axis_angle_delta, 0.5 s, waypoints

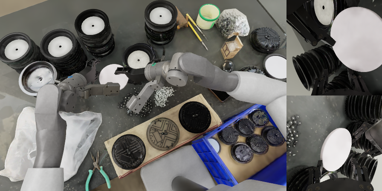R 567 111 149, 49 55 -68, 46 50 74, 63. L 648 190 149, 57 -48 -67, -51 44 -74, 44. Camera 267 159 790, 30 -12 -95, -41 -91 -1

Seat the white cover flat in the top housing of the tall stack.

right position: 0.5 -2.7 0.5; rotation: 0.21 -0.97 0.09 0.6; gripper: 6.2
left position: 0.1 -3.3 0.2; rotation: -0.50 0.12 -0.86 0.8; gripper: 4.4
